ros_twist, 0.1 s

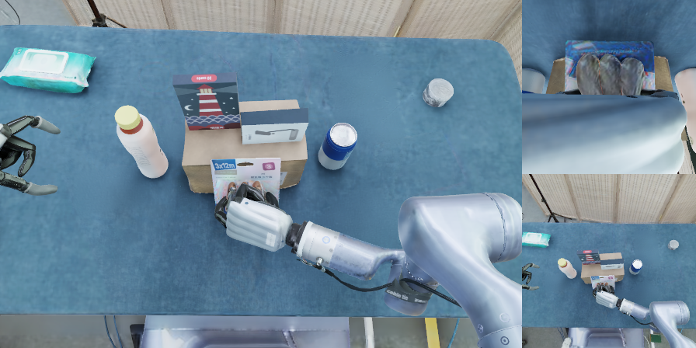R 371 8 100, 67 6 -74, -9 100 0, 69, tips -12 91 119, -24 150 132, -26 82 77, -42 82 68, -57 81 56. L 400 340 186, 18 -82 -53, 98 9 19, 88, tips 9 77 129, 23 154 139, 34 77 102, 40 80 69, 56 80 59. Camera 148 7 758, 38 -3 -92, 2 -100 4

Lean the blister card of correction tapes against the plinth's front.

right_twist: {linear: {x: 0.014, y: 0.002, z: -0.029}, angular: {x: 0.00, y: 0.00, z: 0.00}}
right_gripper: {position: 0.024}
right_thumb: {thumb_x: 0.000, thumb_y: 0.000, thumb_z: 0.000}
right_index: {index_x: 0.000, index_y: 0.000, index_z: 0.000}
right_middle: {middle_x: 0.000, middle_y: 0.000, middle_z: 0.000}
right_ring: {ring_x: 0.000, ring_y: 0.000, ring_z: 0.000}
right_little: {little_x: 0.000, little_y: 0.000, little_z: 0.000}
left_twist: {linear: {x: 0.000, y: 0.000, z: 0.000}, angular: {x: 0.00, y: 0.00, z: 0.00}}
left_gripper: {position: 0.092}
left_thumb: {thumb_x: 0.000, thumb_y: 0.000, thumb_z: 0.000}
left_index: {index_x: 0.000, index_y: 0.000, index_z: 0.000}
left_middle: {middle_x: 0.000, middle_y: 0.000, middle_z: 0.000}
left_ring: {ring_x: 0.000, ring_y: 0.000, ring_z: 0.000}
left_little: {little_x: 0.000, little_y: 0.000, little_z: 0.000}
